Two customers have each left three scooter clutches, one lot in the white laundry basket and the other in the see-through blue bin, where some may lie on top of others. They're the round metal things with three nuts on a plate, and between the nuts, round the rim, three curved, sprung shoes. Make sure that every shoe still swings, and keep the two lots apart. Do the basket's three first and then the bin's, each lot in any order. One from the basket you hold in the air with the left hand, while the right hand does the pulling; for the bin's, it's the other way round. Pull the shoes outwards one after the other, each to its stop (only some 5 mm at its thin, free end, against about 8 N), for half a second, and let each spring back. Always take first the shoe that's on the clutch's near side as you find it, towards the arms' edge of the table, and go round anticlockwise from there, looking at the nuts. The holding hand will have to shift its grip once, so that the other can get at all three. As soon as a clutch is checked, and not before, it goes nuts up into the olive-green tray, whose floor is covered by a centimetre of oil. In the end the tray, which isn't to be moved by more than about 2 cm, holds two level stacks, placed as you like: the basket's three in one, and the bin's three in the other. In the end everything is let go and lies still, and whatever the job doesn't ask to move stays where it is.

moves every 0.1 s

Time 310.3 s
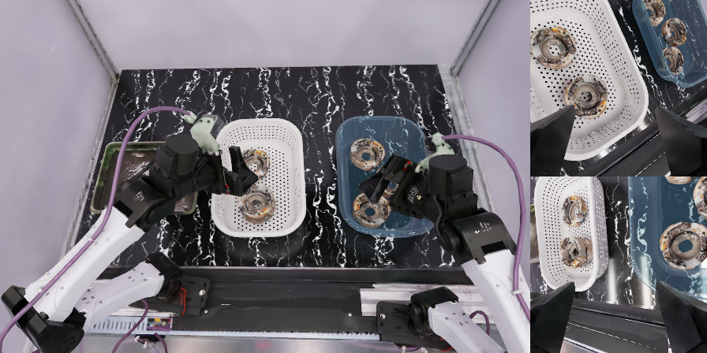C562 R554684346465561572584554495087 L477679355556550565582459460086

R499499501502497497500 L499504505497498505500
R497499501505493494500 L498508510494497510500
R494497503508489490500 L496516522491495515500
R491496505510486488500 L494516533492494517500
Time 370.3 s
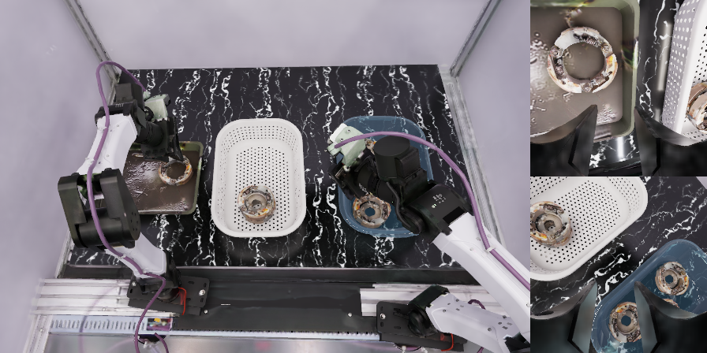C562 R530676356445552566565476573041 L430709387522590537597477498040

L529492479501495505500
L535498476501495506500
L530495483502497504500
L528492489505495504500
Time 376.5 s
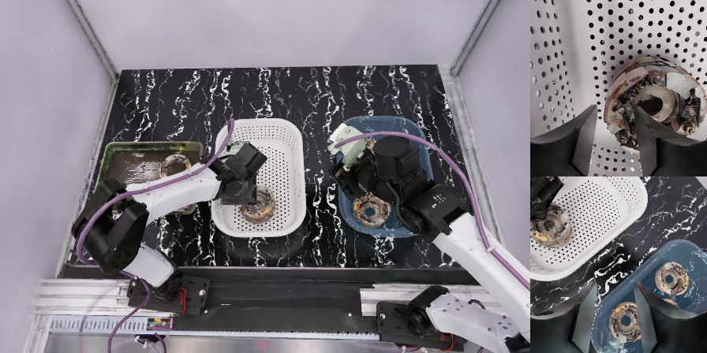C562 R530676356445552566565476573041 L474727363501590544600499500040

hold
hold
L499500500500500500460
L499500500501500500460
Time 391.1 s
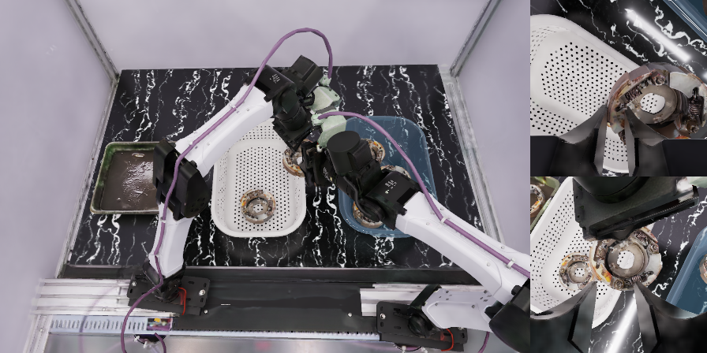C562 R517680365458551574589509544041 L510693382531593522559499419018

R527516526487534511500 L489499504500485503490
R524520523488531509500 L489499503500487503490
R521517518491526506500 L491499503500490502490
R520514517492525505500 L491499503500491502490
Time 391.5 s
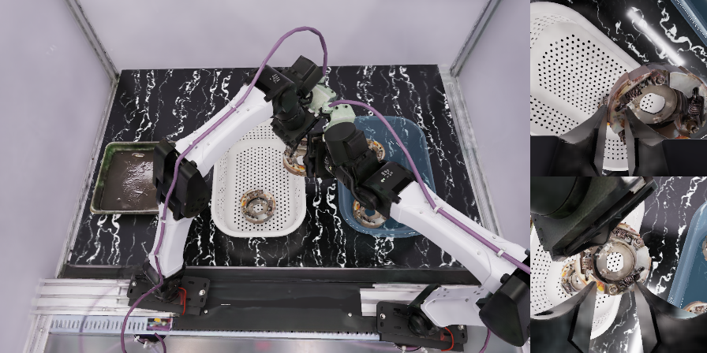C562 R520683368466557575594519529041 L509694382528593524567499425018

R519512517493525505500 L492499503500491502490
R519512519493526505500 L492499503501490503490
R520515518492526505500 L491498503501490503490
R520516517492526504500 L492498503501491503490
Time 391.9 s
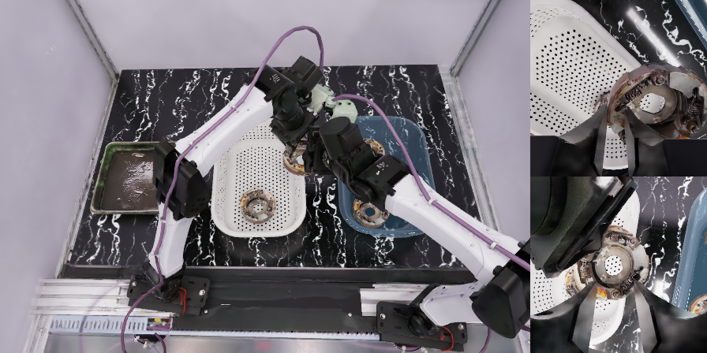C562 R520684370471560575595524518041 L508694382525594525572499430018

R520515517493525504500 L492498504501491503490
R519513515495522503500 L493498504501493502490
R520512513497520501500 L494498504501495502490
R519510511498517500500 L495497505502496502490
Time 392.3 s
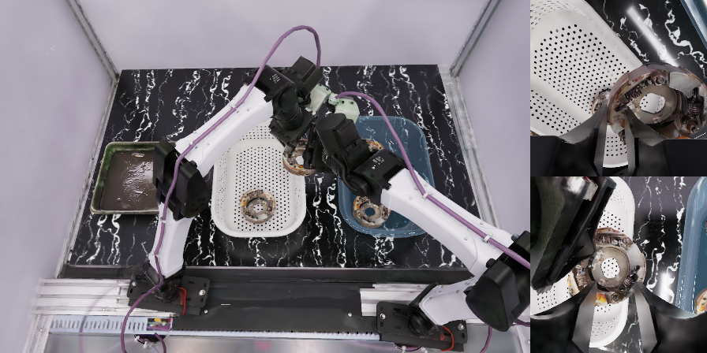C562 R520685372475563574596528510041 L507694382523594525575499434018

R518508511499516500500 L496497504502497502490
R518508511499515500500 L496497505502498502490
R518508512500515500500 L497498505
R516508511500514499500 L498500503
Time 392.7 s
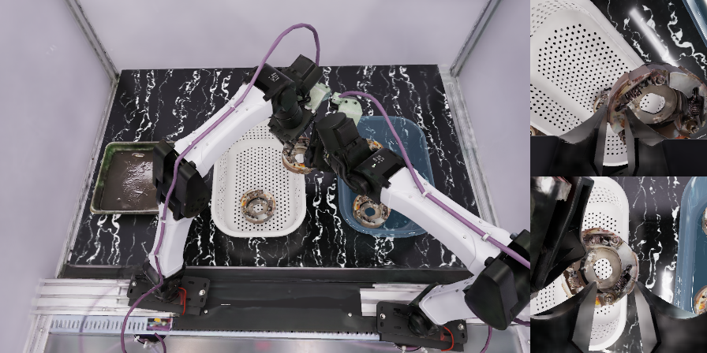C562 R522686373478563574596528504041 L507692383522594527576501435018

R513505508500511499500 L499502502
R509503504501508499500 L499503501
R506501502501505499500 L500503501
R503499501 L500503501
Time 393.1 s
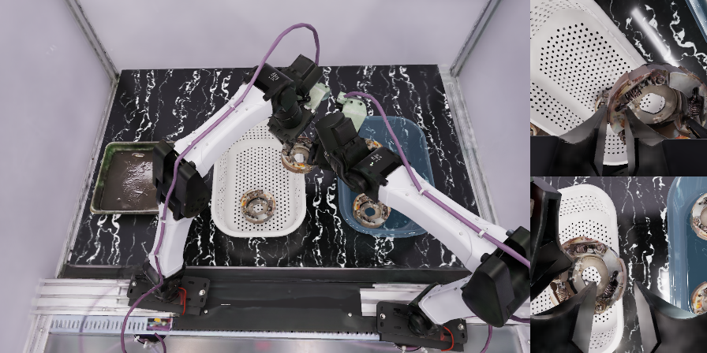C562 R525687374485563576596528496041 L506692383521594527576502435018

L501503501
L501503501
L501503501
L501503501
R498504501500499502500 L501503501
R498508503500501503500 L501503501
R497512506500500503500 L501503501
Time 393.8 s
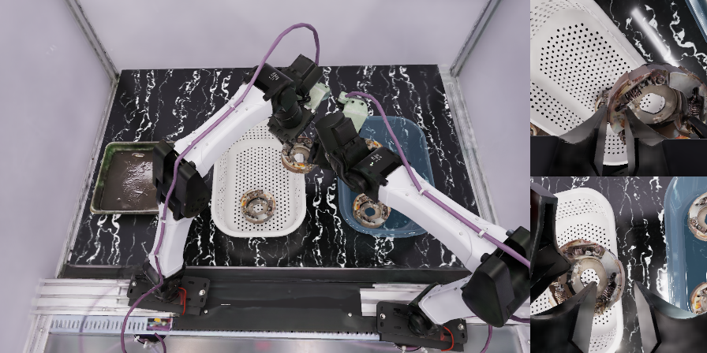C562 R525687375486563577596528495041 L507692383521594527576502435018

R495515508500500503500 L500503501
R495517509 L500502500
R494517508
R495515506
